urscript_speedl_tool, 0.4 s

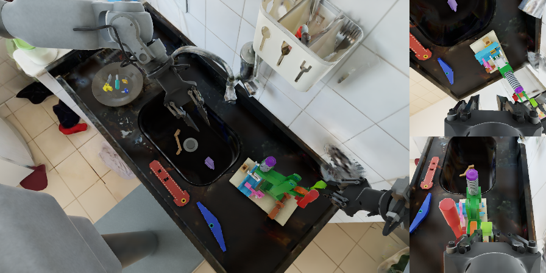R 305 657 97, -37 86 34, 67 0 74, 18. L -7 600 249, 52 68 -51, 85 -37 37, 33. Camera 1080, 0 94 34, 100 0 0

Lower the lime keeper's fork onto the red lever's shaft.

speedl(in_tool([-0.001, -0.001, 0.004, 0.00, 0.01, 0.00]), a=5) # right
rq_move(255) # right
speedl(in_tool([0.000, 0.000, 0.000, 0.00, 0.00, 0.00]), a=5) # left
rq_move(159) # left
